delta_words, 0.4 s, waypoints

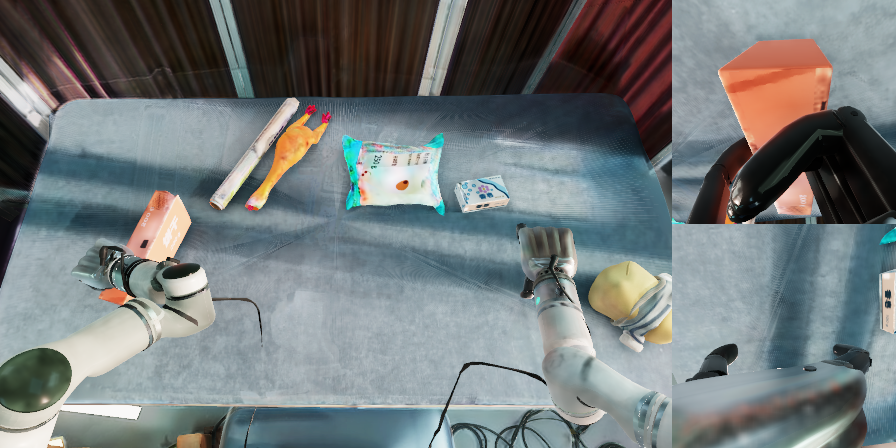R 320 746 303, 1 100 8, 10 -8 99, 100, tips -1 71 137, -7 157 143, -16 79 91, -33 80 77, -49 79 65. L -404 770 319, 10 94 33, -96 0 29, 48, tips -11 91 126, 3 130 151, 11 78 90, 26 80 78, 42 87 67. Camera 863, -2 88 47, 100 3 0

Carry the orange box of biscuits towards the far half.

R right 0 open 4t500501500i500499500 L down 12 near 1 ccw 5 close 48t500500500i500500500
